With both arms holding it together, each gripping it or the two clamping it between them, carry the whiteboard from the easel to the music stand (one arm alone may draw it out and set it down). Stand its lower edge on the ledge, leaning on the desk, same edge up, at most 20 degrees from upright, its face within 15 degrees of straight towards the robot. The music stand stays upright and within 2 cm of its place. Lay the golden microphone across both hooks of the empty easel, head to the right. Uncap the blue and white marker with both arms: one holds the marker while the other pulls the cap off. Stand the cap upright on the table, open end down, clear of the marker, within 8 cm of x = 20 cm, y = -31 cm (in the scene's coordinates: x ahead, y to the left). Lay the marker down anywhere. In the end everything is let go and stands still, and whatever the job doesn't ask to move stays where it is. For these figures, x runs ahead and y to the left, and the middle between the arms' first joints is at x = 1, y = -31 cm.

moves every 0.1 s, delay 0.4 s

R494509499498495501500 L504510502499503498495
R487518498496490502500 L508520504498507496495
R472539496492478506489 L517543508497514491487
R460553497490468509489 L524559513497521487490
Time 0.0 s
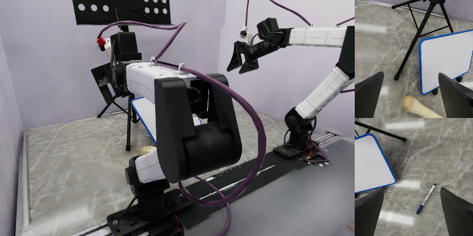C521 R562538506435545561575522563086 L456544428466521592587471539087

R451560497490461514484 L531567517498525484482
R446557495491457518491 L536566520500528482489
R444549493493455523486 L536554521504528482484
R444543494495455527491 L534545521507527483491
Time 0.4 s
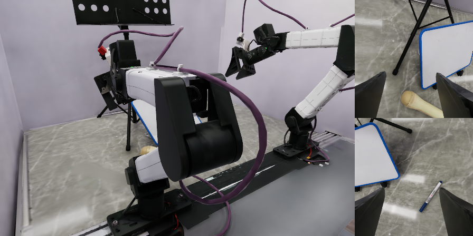C521 R557551505427551546566531569076 L458557428475529592588467535073

R447539493495458529487 L525524519510521488490
R449535493496460529492 L519507518512517492500
R457514497500468527493 L509486516515511498500
R466498500504475525500 L505483512513507500500
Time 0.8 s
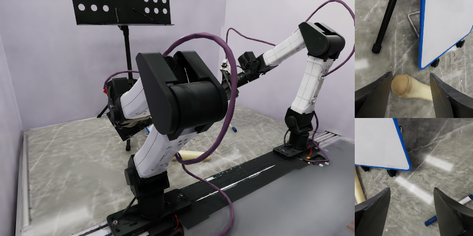C521 R543577504412546506533554577060 L469586431505544590583449521054

R480485500506484519500 L503485507509504501500
R488480501506489515500 L503489504506503500500
R492482501505493510500 L503492502504502500500
R494486501503494507500 L503494501503502499500
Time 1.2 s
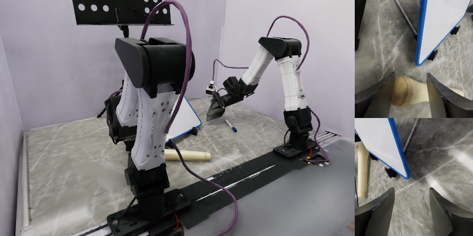C521 R532594502407528475500567574051 L473591435518538591581442508050

R495489501502495505500 L502495501503502500500
R496490500501496504500 L502496500
R497493499501497503500 L501498500
R499497498
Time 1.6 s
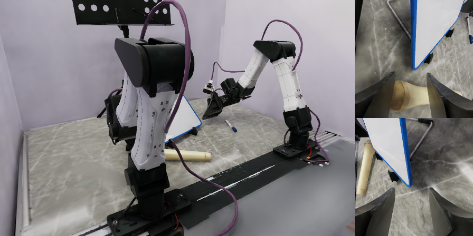C521 R530591502407521471490563577051 L473589436519535592581442505050

hold
hold
hold
hold
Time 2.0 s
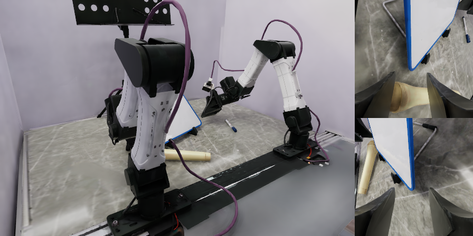C521 R529589502407518468486562577051 L474588436521533592581442502050

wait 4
R497501500 L500502503
R493502498 L500503506
R486503496501499500495 L502506515500499500495
R480503494501499500495 L503509522499499500495
R477504494501500500493 L504509527500498501494
R477503496501501500500 L500503531502498502500
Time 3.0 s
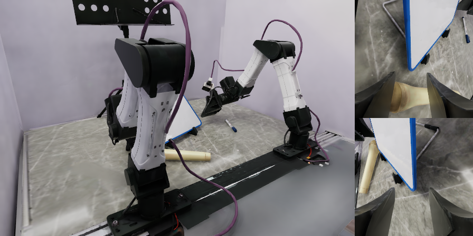C521 R529589502407518467484562577051 L474588436521532592581442502050

R482502500 L495495530505497503500
R486500503502503500500 L494493526505497503500
R492499505502503500500 L494492519505497503500
R495499506501504500500 L496493514504498503500
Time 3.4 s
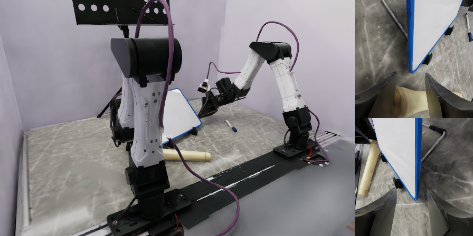C521 R522590498409517463480561577043 L477594439523536590580440504043

R497500505501503499500 L496494512503498502500
R498501505500503499500 L497495510
R498502504500503498500 L498496510
R498502504500503498500 L498497509
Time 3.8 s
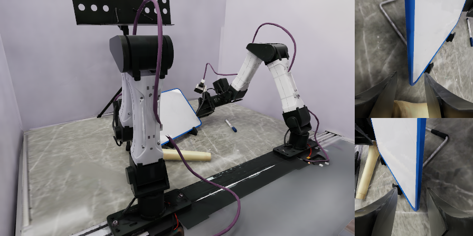C521 R520590498409516463479560577043 L476593443521534592581441503043

R499502503500503499500 L498497508
R499501502 L498498505
L499499502
L500500501
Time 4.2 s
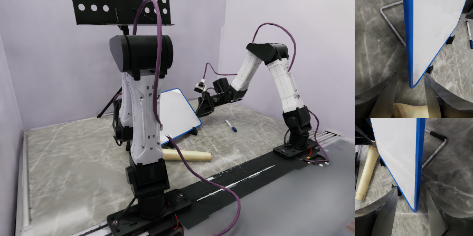C521 R519590498408517464480560578043 L476592445520533592581442503043

R501501499
R501501498
R501502498
R501502498
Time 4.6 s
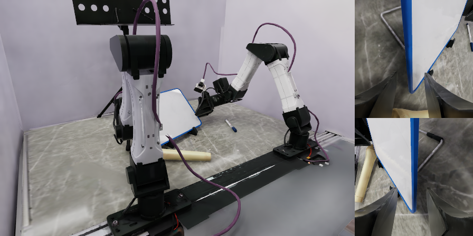C521 R519590499408517466483560578043 L475592446519532593582442503043

R501502498
R501502498
R501502498
R502501498
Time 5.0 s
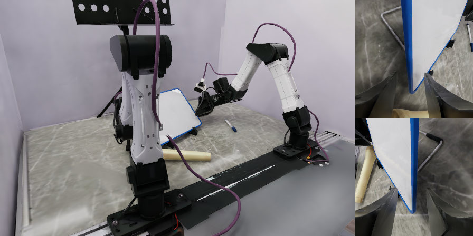C521 R519590499407517466482559578043 L475592446519532593582442504043

R502501498499499499460 L500500499500500500460
R501501498499499499460 L500500499500500500460
R501500499499499499472 L500500499500500500471
R500500499500500500487 L499502499499499500486
R500500499500500500487 L499502499499499500486
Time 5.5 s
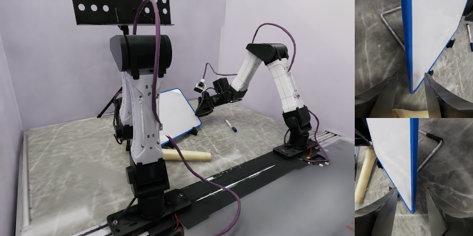C521 R519590499408517466482560578029 L475592446519532593582442504029

R500500499500500500487 L499502499499500500486
R501496499 L499497499
R501491499 L500492498
R501475497501501501490 L499477497500500501490
R500459496503502503490 L497462497503500502490
R495435493508506509490 L487443498509501506490
R489417491512510515490 L477428501516503509490
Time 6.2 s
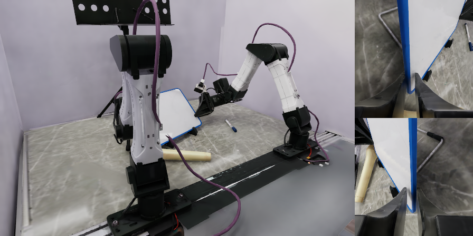C521 R519590499408517466483561577014 L476591446520532593581442502014

R484409489514513519490 L470420502520503510490
R481406489514515521490 L467417503522504510490
R480404490513514522490 L470415503521503509490
R481402491513514522490 L473414502520504508490
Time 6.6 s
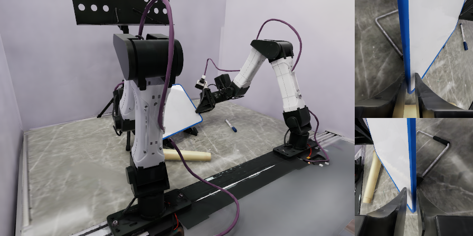C521 R520579496406515469483560579014 L474580445521529593583445498014

R482401492512513522490 L477413501519504507490
R483400492511512521490 L480414500517504505490
R483397494510511520490 L483414500516504504490
R483394496510510520490 L484414500514504501490
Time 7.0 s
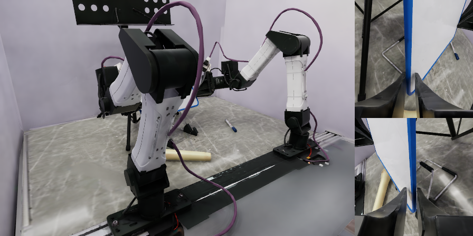C521 R515557492402504481485548587014 L464557446522512597588455486014

R484394496508510519490 L485416501513504499490
R486396497507510519490 L486421502511504498490
R487396497506510518490 L487424502510505497490
R488395496506511519490 L488424501510505496490
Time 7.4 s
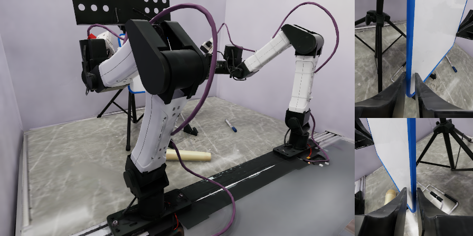C521 R510534490401492488486537592014 L455531447523496597592469477014

R490393495506511519490 L489424501509506496490
R491392494507511519490 L490426501508507495490
R493395494507510517490 L493430501504508496490
R493401495507509514490 L494436501501508496490
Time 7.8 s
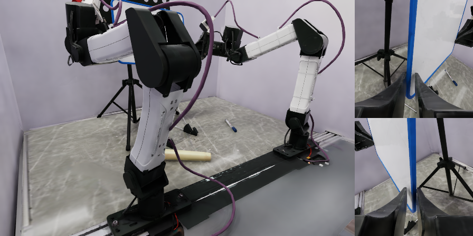C521 R504512489402482492487530594014 L447505448524484596593477472014

R493416497506508511490 L496449501498508497490
R493430498504507508490 L496463502495508496490
R495449499502507507490 L499482503493507494490
R497461500502506506490 L501493503492507494490
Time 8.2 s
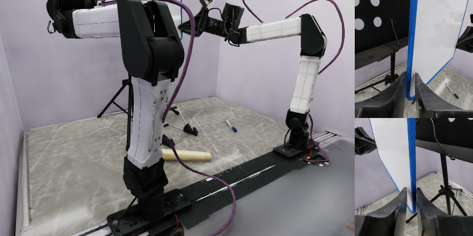C521 R501487487404472496489523597013 L442480449528474592593485467014

R500471500502505506490 L505503502493506494490
R501473500503505507490 L507505501493506495490
R503475499504505508490 L509506499494505496490
R503474499504505508490 L510505499495505497490
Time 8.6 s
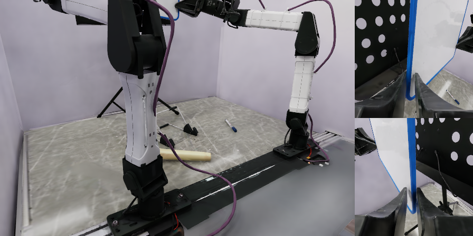C521 R498474487404471498491521597013 L438467450530472591593487465014

R503474499505504509490 L510504498495505497490
R503473499505504509490 L510503498496505497490
R503474499505504509490 L510503498496505497490
R504475499505504509490 L510504499496505497490
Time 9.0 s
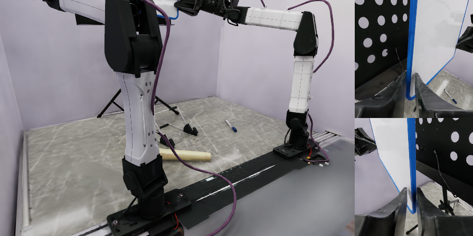C521 R498474487404473499492523597013 L437467450530473591592485465014

R504477500504504508490 L510504500496505498490
R504478500504504508490 L510505500496505498490
R504478500504504508490 L510505500496505498490
R504479500503504508490 L510506500496505498490
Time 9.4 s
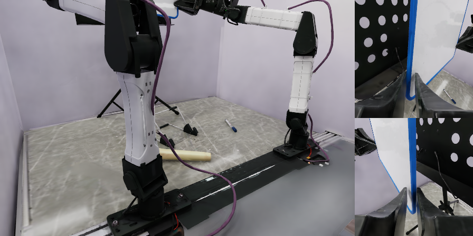C521 R497473487404473499492522597013 L437467450530473592592484465014

R504480500503504508490 L510506500496505498490
R504480500503504508490 L510506500496505498490
R504480501503504508490 L510506500496505498490
R504480500503504508490 L510506500496505498490
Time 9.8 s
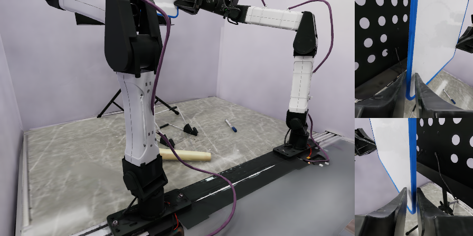C521 R497473487404472499492522597013 L437467450530474592592483465014

R504480500503504508490 L510506500496505498490
R504480500503504508490 L510506500496505498490
R504480501503504508490 L510506500496505498490
R504480500503504508490 L510506500496505499490
R504480500503504508490 L510506500496505499490
R497487510503501504490 L501503508500502499490
R491495519503499499490 L492501517503499499490
R485492531505498499490 L487501528505499499490
R483492539506498499490 L485503537506499499490
R489493534506499500490 L490503533505499500490
R489497533505499500490 L489505533505499501490
R489498531506499501490 L490505531506500502490
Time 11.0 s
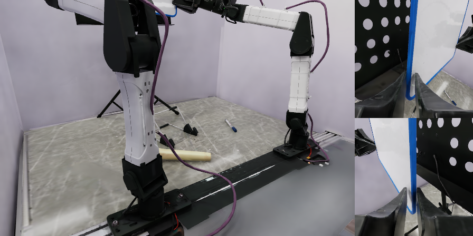C521 R494471490404473497491520598013 L434466452528472592593483467014

R492496526506500502490 L492501526506500503490
R493502524505500501490 L492508525505500501490
R495506520 L494513522503500500490
R497502517504500500490 L497510519504500500490
